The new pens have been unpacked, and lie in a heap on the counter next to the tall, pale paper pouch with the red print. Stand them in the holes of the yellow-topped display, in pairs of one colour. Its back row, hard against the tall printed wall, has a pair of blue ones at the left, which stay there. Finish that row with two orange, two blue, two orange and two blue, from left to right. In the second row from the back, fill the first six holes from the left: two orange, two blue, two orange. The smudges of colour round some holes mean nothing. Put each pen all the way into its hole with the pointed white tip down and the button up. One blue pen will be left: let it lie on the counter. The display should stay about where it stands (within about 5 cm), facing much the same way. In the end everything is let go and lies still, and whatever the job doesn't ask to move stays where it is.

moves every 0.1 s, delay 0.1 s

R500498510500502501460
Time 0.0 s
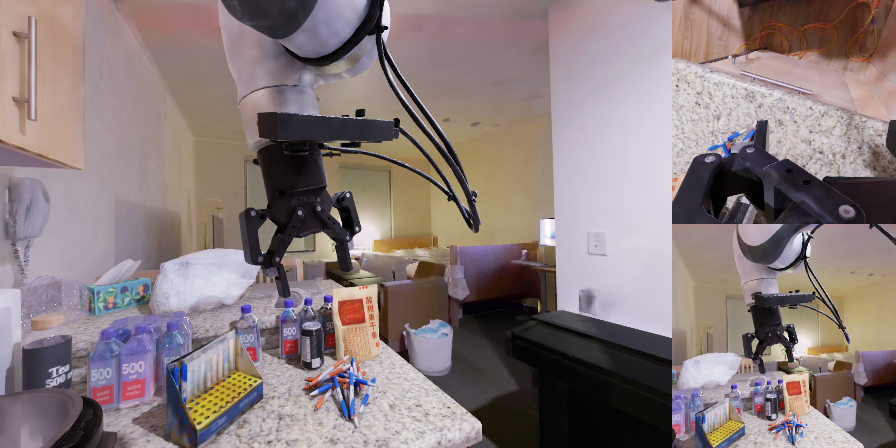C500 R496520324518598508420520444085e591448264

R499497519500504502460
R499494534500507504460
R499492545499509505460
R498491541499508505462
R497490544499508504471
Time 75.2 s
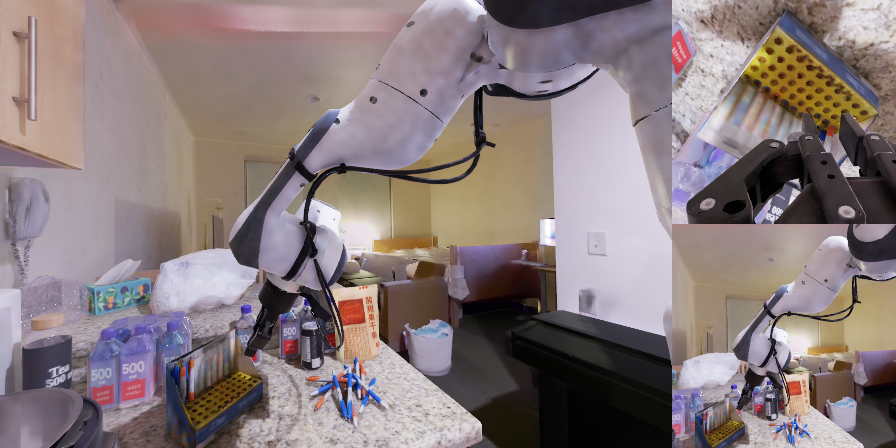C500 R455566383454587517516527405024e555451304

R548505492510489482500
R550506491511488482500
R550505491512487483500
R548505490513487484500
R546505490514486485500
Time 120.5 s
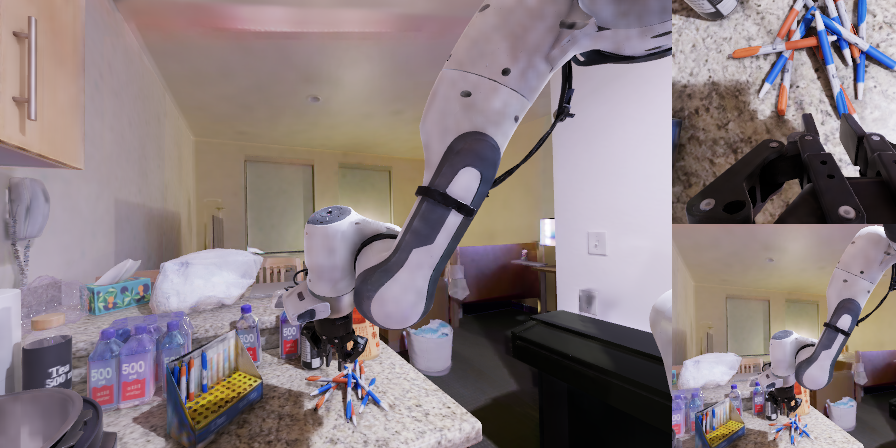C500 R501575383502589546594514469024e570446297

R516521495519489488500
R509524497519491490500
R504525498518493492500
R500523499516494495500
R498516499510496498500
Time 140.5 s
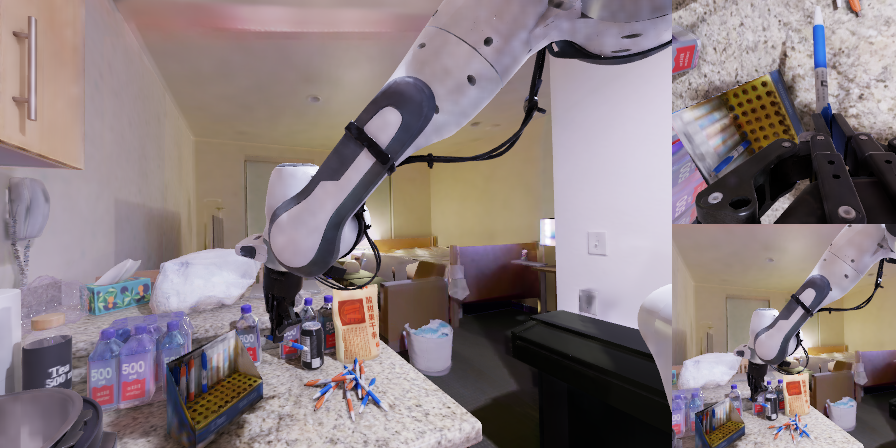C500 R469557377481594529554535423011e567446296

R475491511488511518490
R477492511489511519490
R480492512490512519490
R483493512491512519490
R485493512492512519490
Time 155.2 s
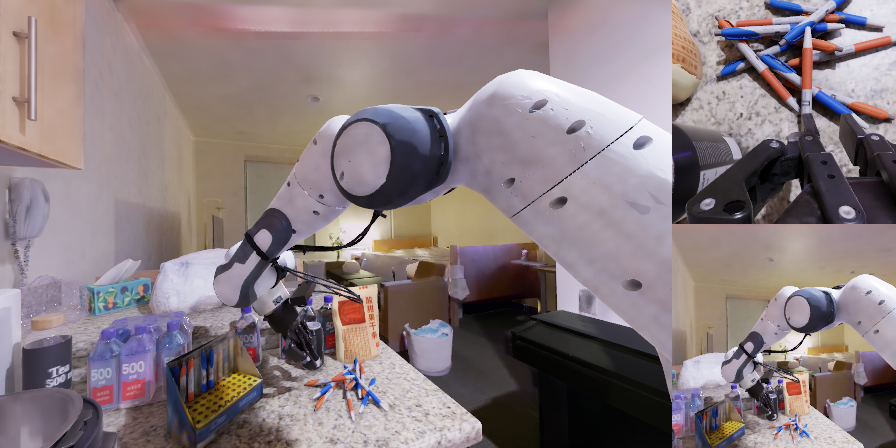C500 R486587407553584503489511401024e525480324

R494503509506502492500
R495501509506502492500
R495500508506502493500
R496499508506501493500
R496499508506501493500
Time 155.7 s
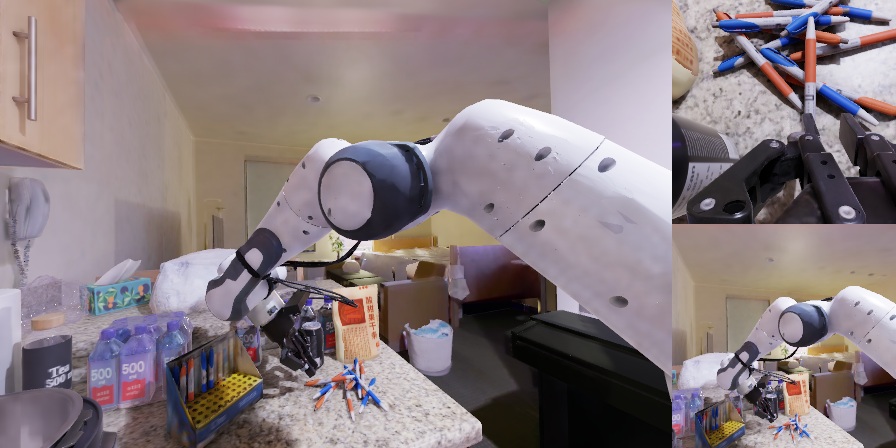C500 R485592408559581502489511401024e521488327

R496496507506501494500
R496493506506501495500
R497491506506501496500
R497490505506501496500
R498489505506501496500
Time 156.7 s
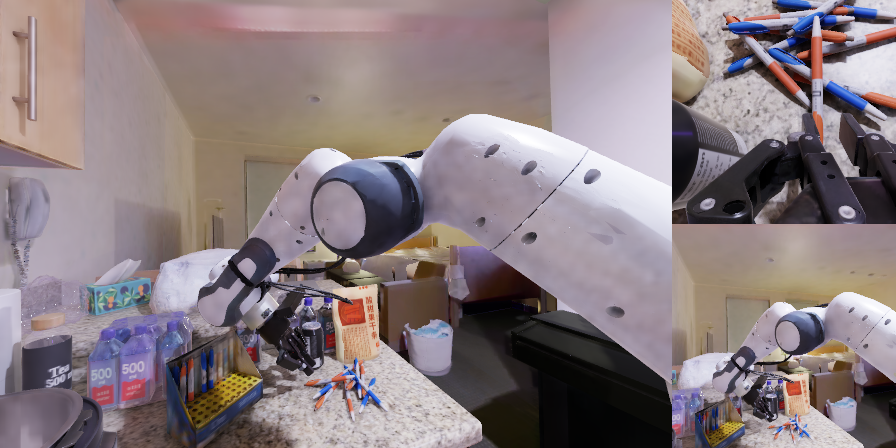C500 R484592409564577505489516402024e519492327

hold
hold
hold
hold
hold
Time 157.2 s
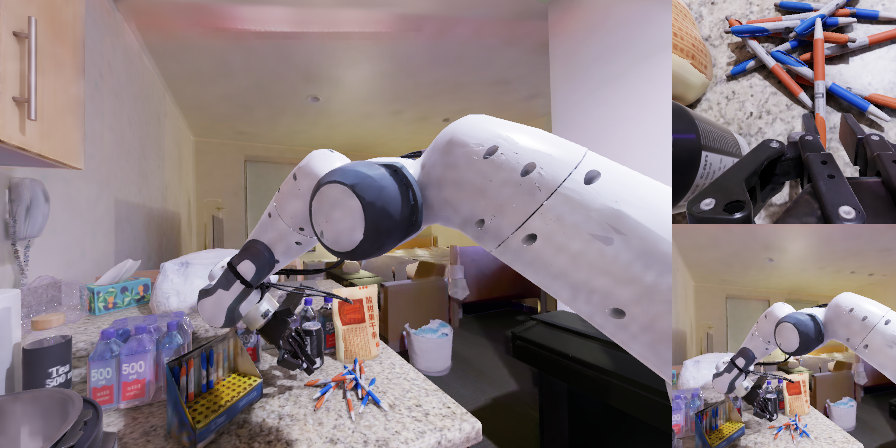C500 R484592410564576506489517402024e518492327

hold
R501508500499499502500
R502516501500499503500
R502517501500499503500
R504520502500499503500
R504520502500499503500
R504516502500499503500
R504515502500500503500
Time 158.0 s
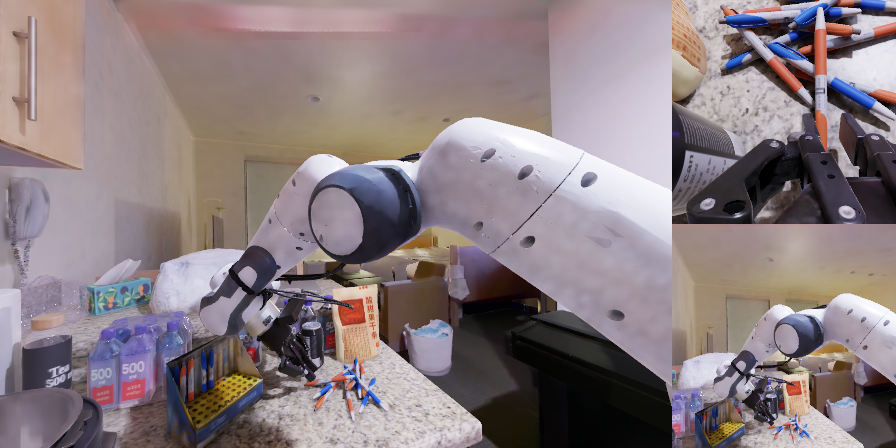C500 R485596410564577506490517402024e518493327

R503513502
R503511502
R502512501
R502512501
R502512501
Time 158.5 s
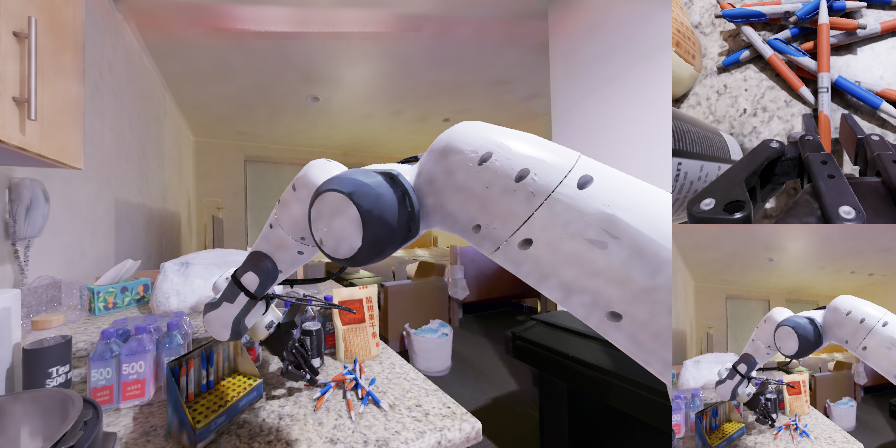C500 R486599410564577506490517402024e518494328

R502511501
R502510501
R501509501
R501507501
R500506501
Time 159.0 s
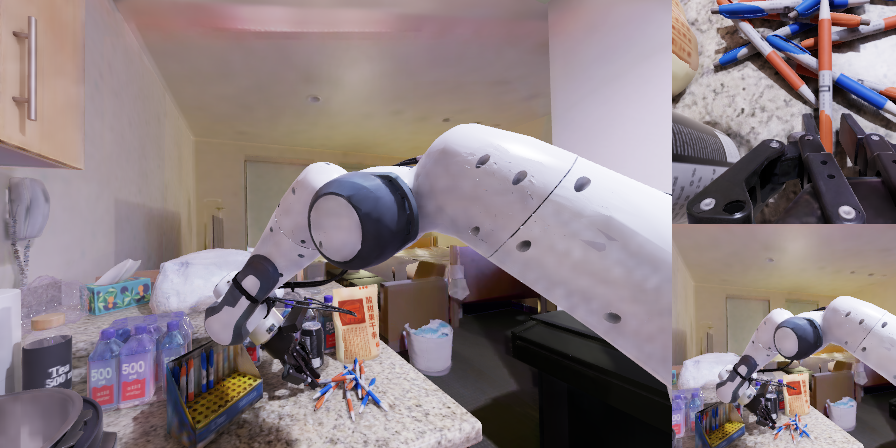C500 R487601411564577506490517402024e518495328

R500506501
R500506501
R501505500
R501503498
R500503498
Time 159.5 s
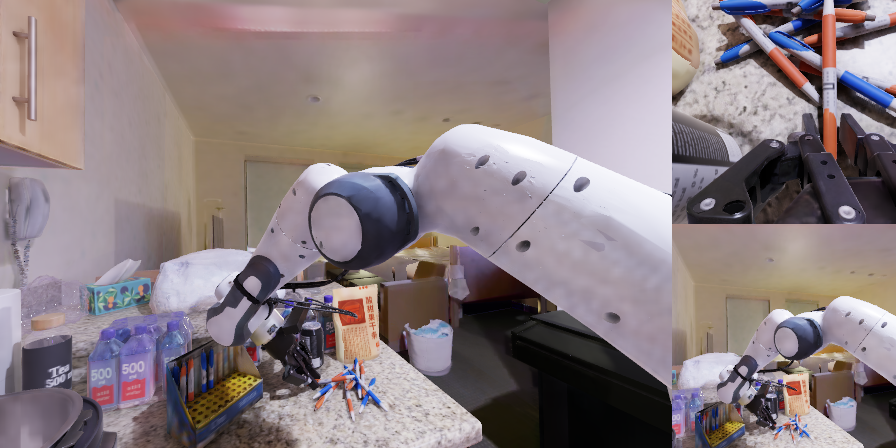C500 R487602411563577507490517402024e518495328

R500503498
R500503498
R500503498
R500503498
R500503498
R500503498
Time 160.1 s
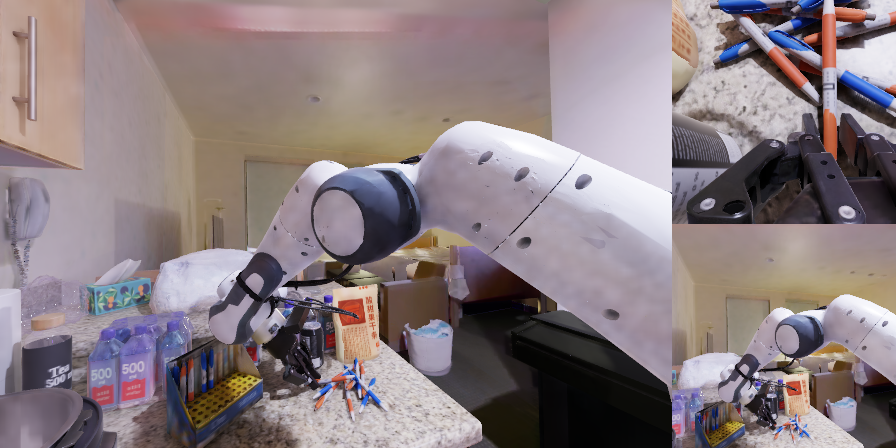C500 R487602411562578507489517402024e519494329

R500503498
R500503498
R500503498499500500477
R500504498499500500477
R500502498500500500480
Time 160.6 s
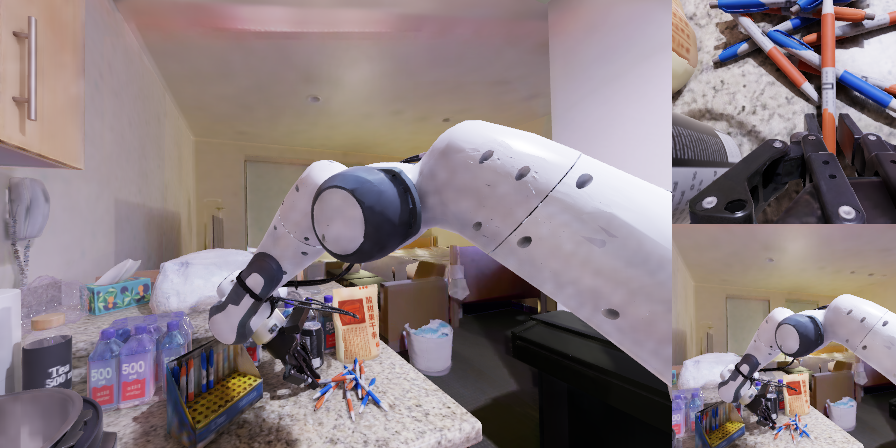C500 R487602411562578507489517402015e519493328

R501500501500500500490
R501495502500500500491
R501491502500500499491
R500481501
R500471501
R500454496500500502491
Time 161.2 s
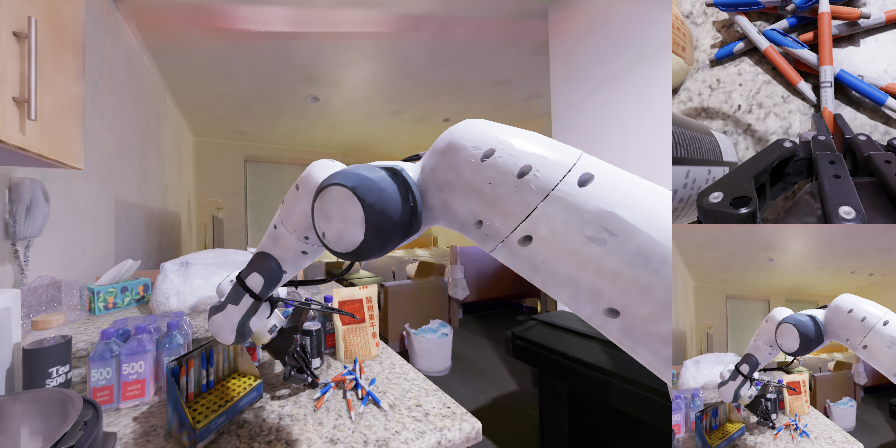C500 R486602410561579507489516402010e519492328

R502440491499499504491
R507427479498499510491
R511420468497498515491
R512438471497497513491
R516439464496497516491
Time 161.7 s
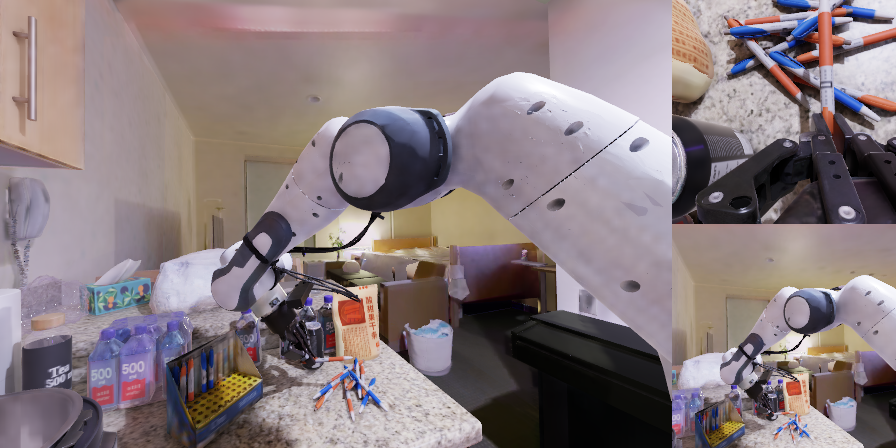C500 R485587409554584508488517402010e525481324

R517441459496496520491
R518438453496496524491
R520431449496495527491
R519446459496496520491
R517464471496497512491
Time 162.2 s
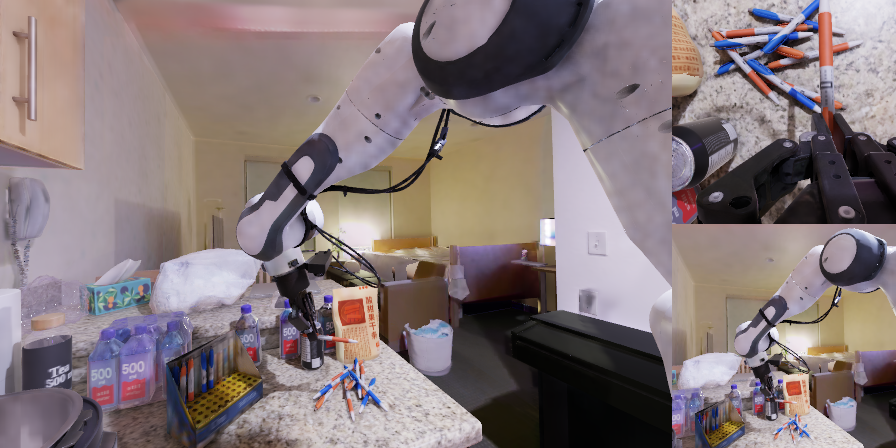C500 R487566397532594509488513402010e545458312

R511484483497498506491
R504496493497498503491
R501500498497499502491
R500499501497499501491
R500496503
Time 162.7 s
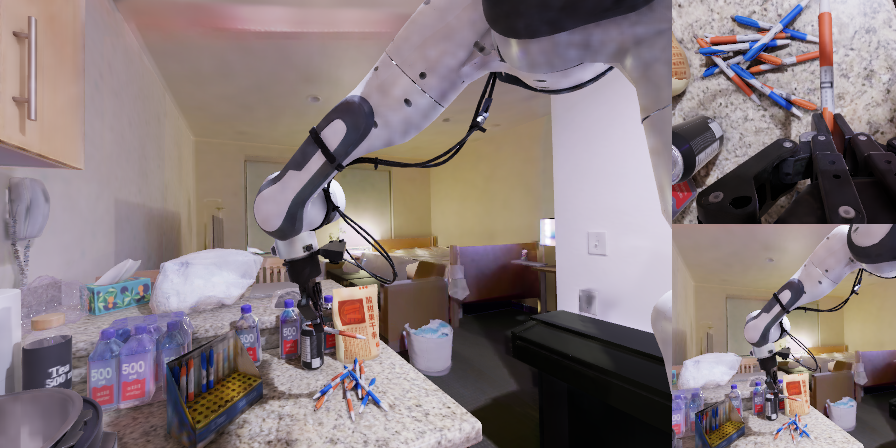C500 R491558389523597508488511401010e557451305

R500495504
R499495504
R499495503
R499497502
hold
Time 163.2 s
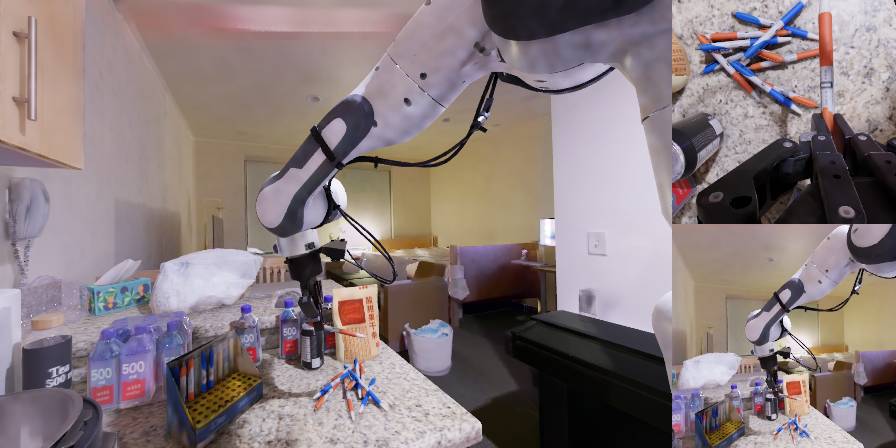C500 R491557390521598507489509401010e557451305

hold
hold
hold
hold
hold
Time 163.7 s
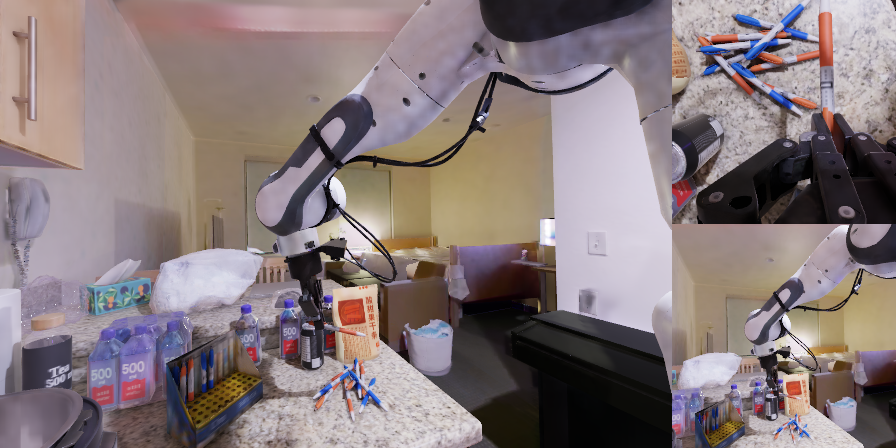C500 R491557390522597506489509401010e557451305

hold
hold
hold
hold
hold
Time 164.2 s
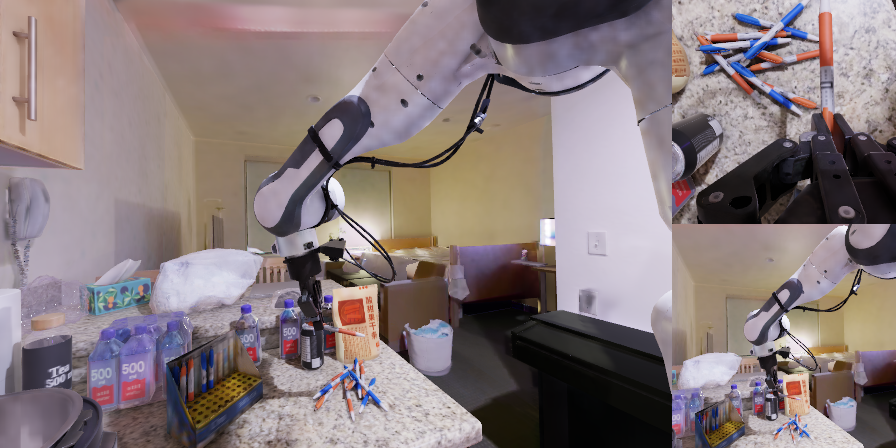C500 R491557390522597506489509401010e556451305

R492496496498498508491
R484492493496495516491
R479488493496493523491
R480484493497492526491
R485485491498492527491
R487486489498492528491
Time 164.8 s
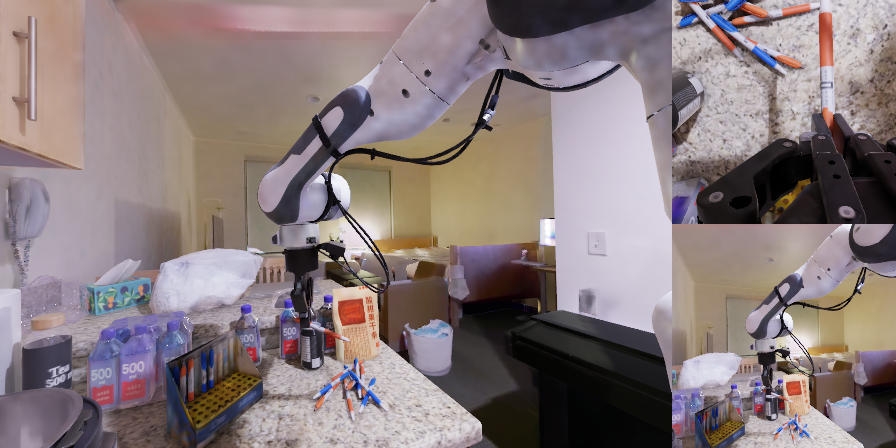C500 R483555388505600500493501400010e558450305

R489488488499492528491
R491489489500493528491
R492491490501493527491
R493492490501494527491
R493494491502494527491
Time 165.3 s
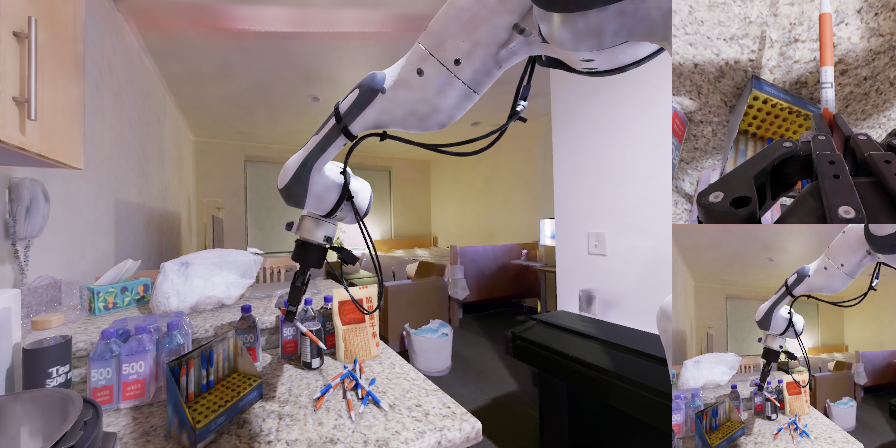C500 R475550385470595493504494400010e565448301

R493496492502495526491
R490499492503495526491
R488502492503496525491
R480507492504497525491
R474512492504497525491
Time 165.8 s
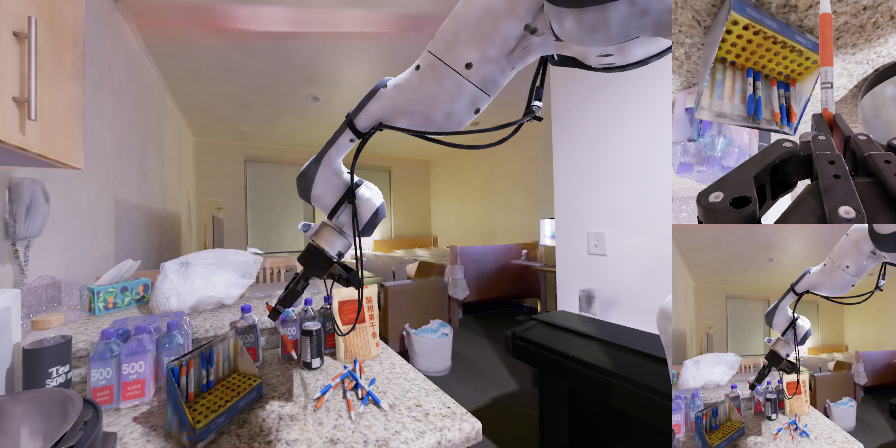C500 R465547381435575486516495401010e566447301

R468518493503497522491
R464523494502497519491
R466523497501497516491
R463522504501498515491
R461522510501498515491
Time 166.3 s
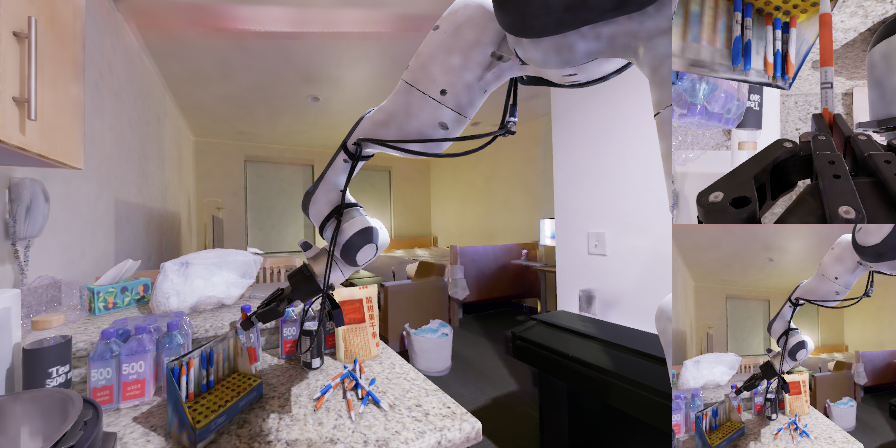C500 R453550377417554484520501402010e561449305

R462522514501499514491
R465523517501499511491
R471523518501500508491
R477520518501500507491
R487516515500500504491
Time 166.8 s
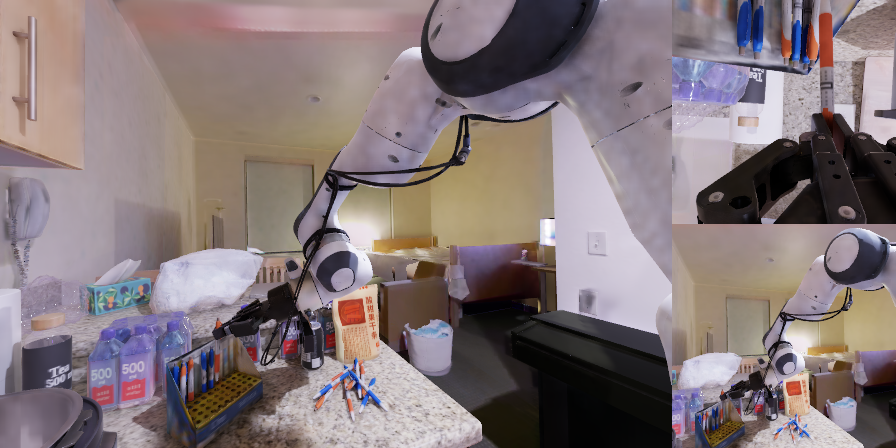C500 R436555379408536482522506403010e548457313

R491515513
R494514511500501501491
R495513510
R497513508
R498514508
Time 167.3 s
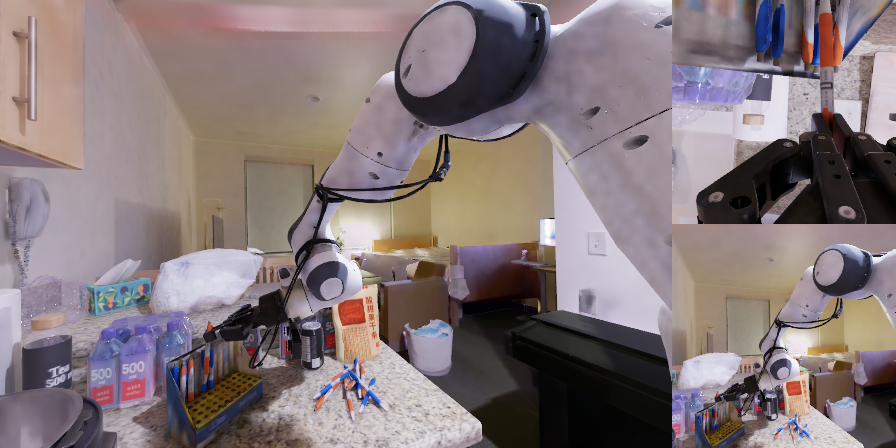C500 R430558382407532481522507403010e543461318

R499514508
R500513507
R501513507
R502512506
R504511506
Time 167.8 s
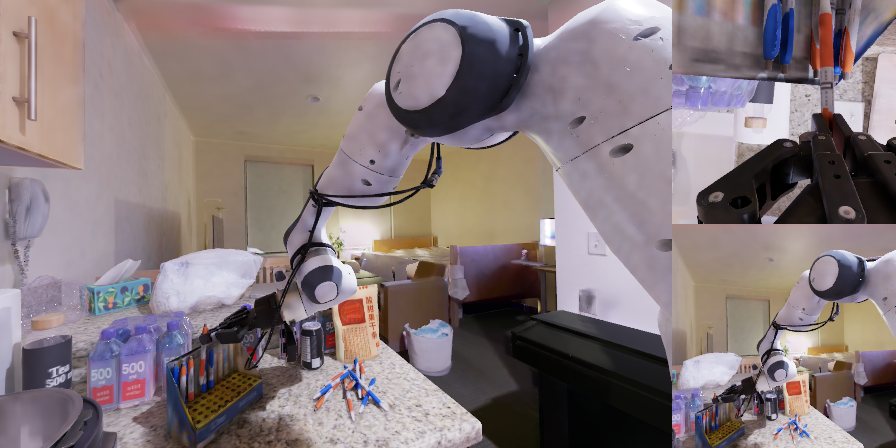C500 R427559383407532481523508403009e540463319

R505510505
R506509505
R507509504
R507509504
R507508503
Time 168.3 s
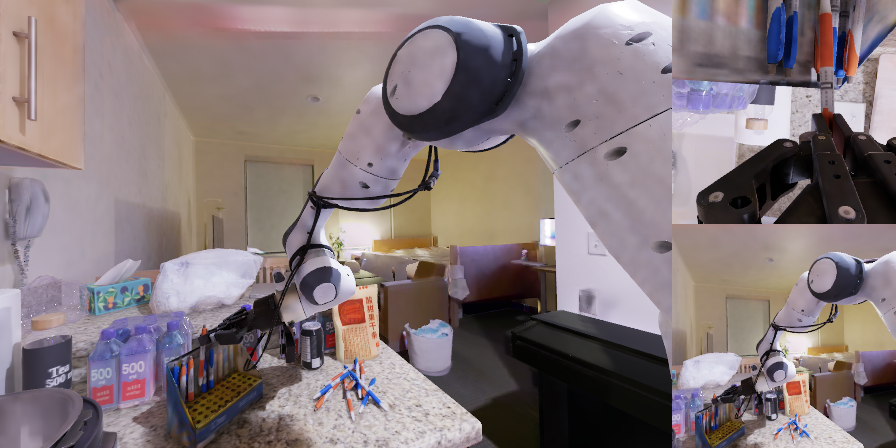C500 R427560384407532481522507403009e540464320

R505506502
R503504500
R502502498
R501501498
R502501498
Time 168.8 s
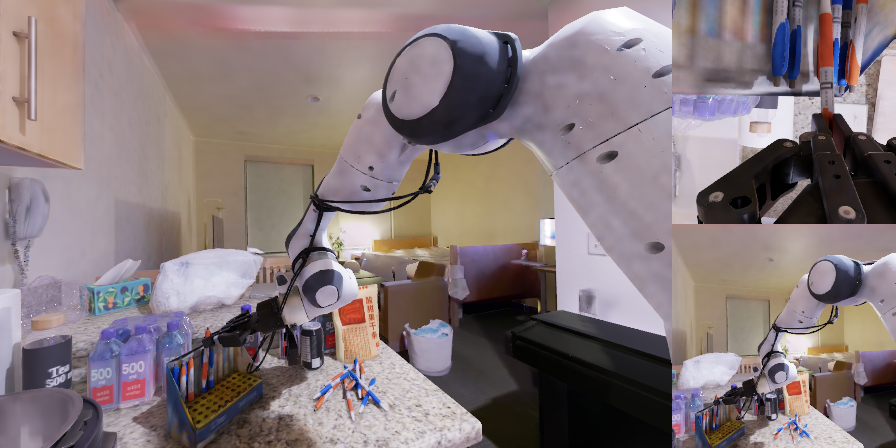C500 R428562385407532482522507403009e540465321

R502500498
R502499499
R502499499
R502498499
R501498498
R501498498
R501498498
R501498499
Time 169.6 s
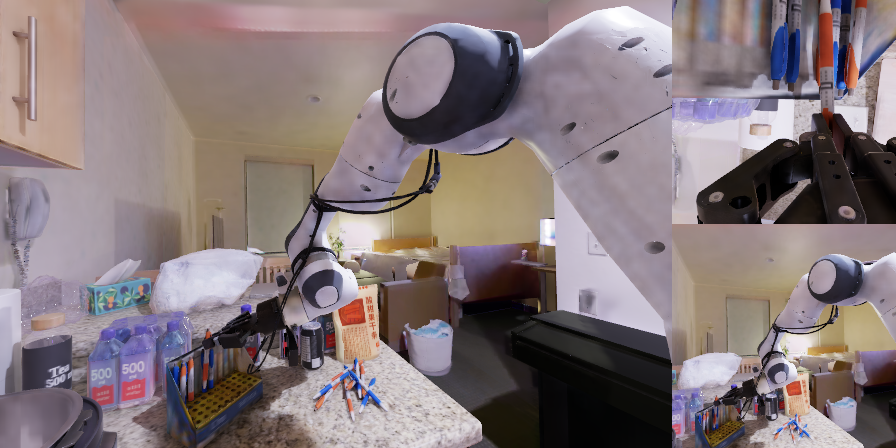C500 R428562385407533482521507403009e540464321

hold
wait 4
R496503501
R492504503
R489505504
R489505505
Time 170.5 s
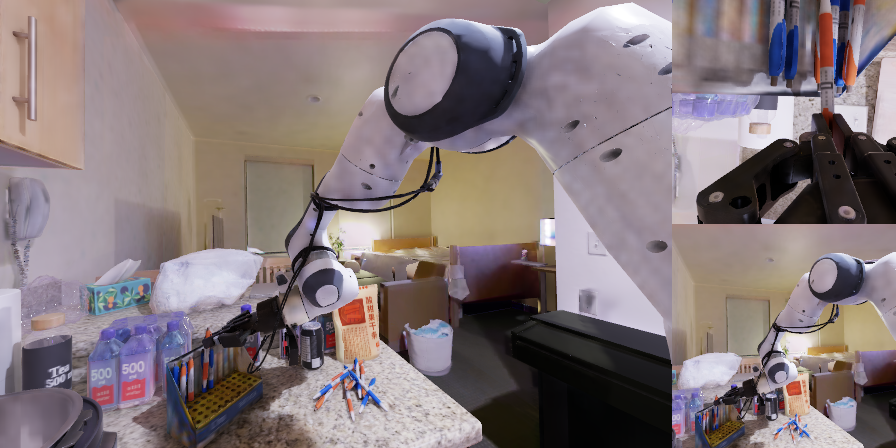C500 R428562384407533482521507403009e541464321

R488507506
R488510508
R488513508
R487514509
R488512509
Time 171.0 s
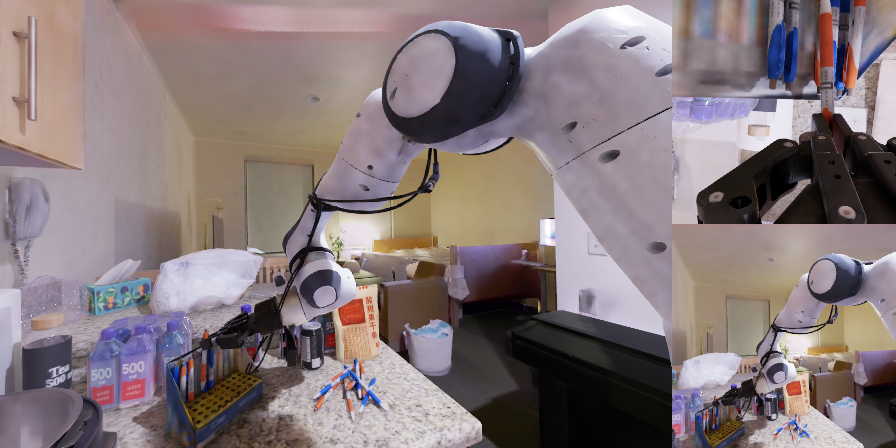C500 R427563384407533482522507403009e540465321

R488509509
R490507508
R490505508
R491505507
R491505507
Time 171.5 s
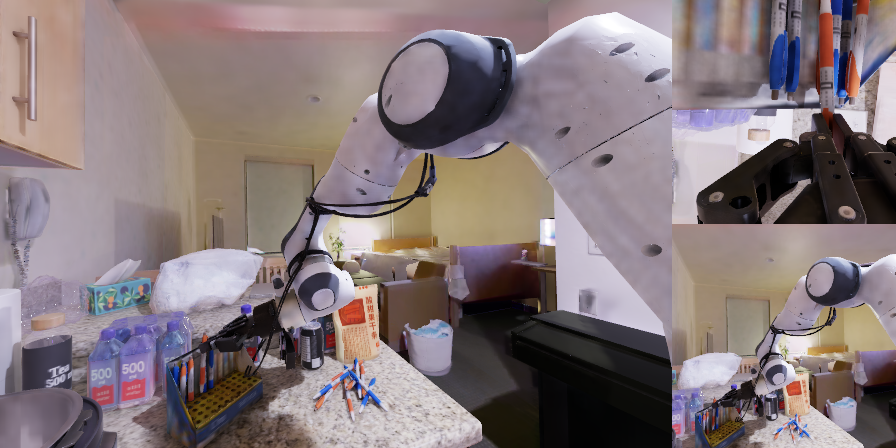C500 R427564384408534482522507403009e539466321

R492505506
R494504505
R496502504
R498500502
R500498501
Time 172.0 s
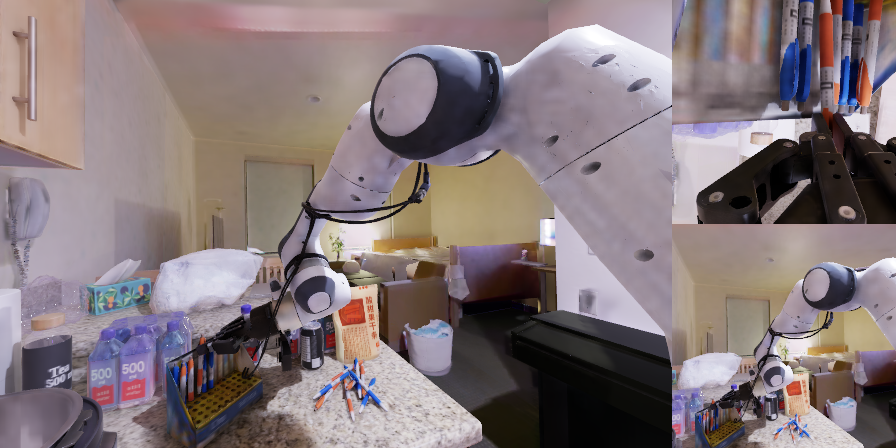C500 R424566386408533482522507403009e537468323

R501497500
R502497499
R502498499
R502498499
R502498499
R502498499
R502498499
R502498499
R502499499
R502500499
R502502499
R502503498
R501504498
R501506498
R501507498
R501508498
R500507498
R500507499
